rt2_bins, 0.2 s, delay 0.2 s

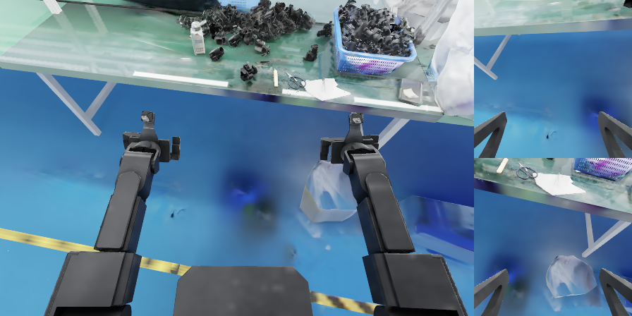R 601 -288 98, 83 -13 -55, -4 -98 17, 99. L 601 269 103, 84 9 -54, 1 -99 -16, 99. Base. Camera 220 26 618, 52 1 -85, 1 -100 0

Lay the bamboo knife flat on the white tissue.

0 128 128 128 128 128 128 2 128 128 128 128 128 128 2 133 123 131
